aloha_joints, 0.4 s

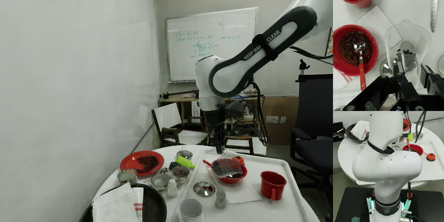R joints 8 22 -9 -109 2 121 -2, 579 -6 242, -17 -3 -99, -2 100 -3, 24. Camera 430 563 563, 54 -80 -27, -83 -55 -6
[0.147, 0.385, -0.159, -1.902, 0.040, 2.108, -0.030, 0.29]

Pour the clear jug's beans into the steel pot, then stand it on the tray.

[0.094, 0.589, -0.174, -1.618, 0.113, 2.255, 0.071, 0.00]
